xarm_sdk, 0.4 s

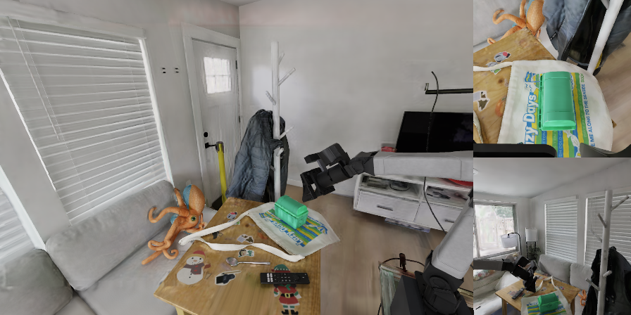R 380 -118 180, 68 -30 -67, -46 -88 -8, 70. Camera 282 579 621, 49 -79 -36, -86 -51 -6
arm.set_servo_cartesian([380.0, -117.6, 180.5, -173.5, -47.9, -32.3])
arm.set_gripper_position(803)

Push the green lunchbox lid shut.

arm.set_servo_cartesian([387.3, -116.8, 198.2, -171.3, -50.4, -34.0])
arm.set_gripper_position(804)
